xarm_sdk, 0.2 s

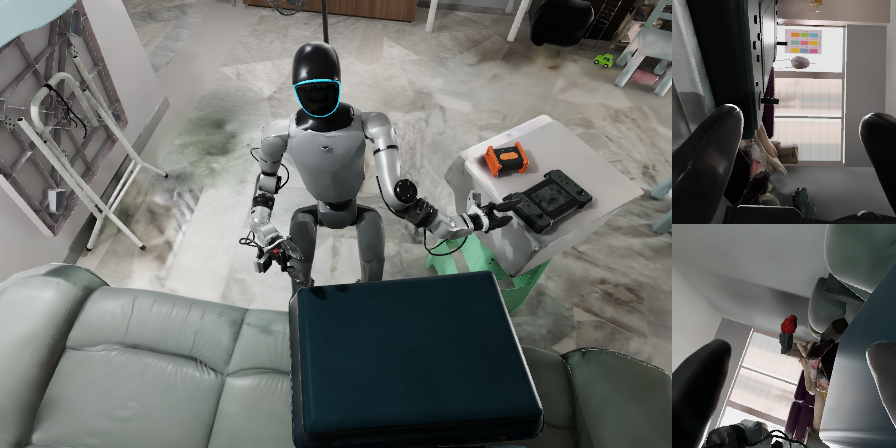R 319 -73 870, 78 57 24, 29 0 -96, 78. L 176 502 917, -29 96 3, 2 -3 100, 61. Camera 768 18 1760, -55 0 -83, 1 100 0
right.set_servo_cartesian([319.3, -73.5, 869.6, -75.7, -9.5, -56.4])
right.set_gripper_position(846)
left.set_servo_cartesian([175.8, 501.6, 916.8, 88.1, -0.4, -163.4])
left.set_gripper_position(660)

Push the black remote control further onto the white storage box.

finish()
